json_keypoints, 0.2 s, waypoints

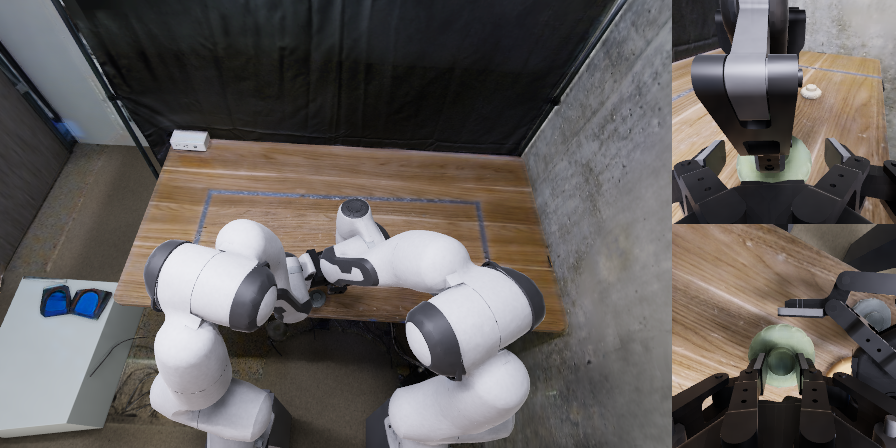R 428 -39 113, 0 -1 -100, -42 91 -1, 26. L 423 -35 101, 39 -84 -39, -91 -42 0, 85. Camera -87 7 1215, 52 0 -86, 4 -100 2
{"right": {"points": [428.7, -37.8, 233.2, 438.1, -59.2, 113.3, 418.9, -17.9, 113.1]}, "left": {"points": [375.9, 65.6, 147.0, 375.4, -56.9, 100.7, 470.1, -12.4, 100.4]}}

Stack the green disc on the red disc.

{"right": {"points": [428.7, -37.8, 233.2, 432.7, -47.6, 113.3, 424.3, -29.5, 113.2]}, "left": {"points": [378.4, 62.6, 140.8, 377.4, -58.7, 91.7, 472.2, -14.5, 91.9]}}
